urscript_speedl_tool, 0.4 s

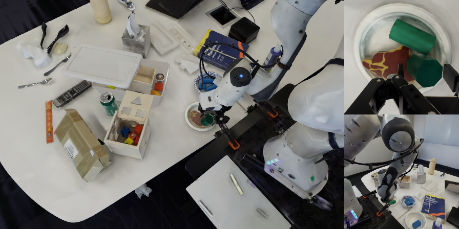R 172 939 460, -15 99 5, 80 15 -59, 59. Camera 978, 1 89 46, 100 -1 0

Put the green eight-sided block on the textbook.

speedl(in_tool([-0.001, -0.003, 0.001, 0.00, 0.01, 0.01]), a=5)
rq_move(245)
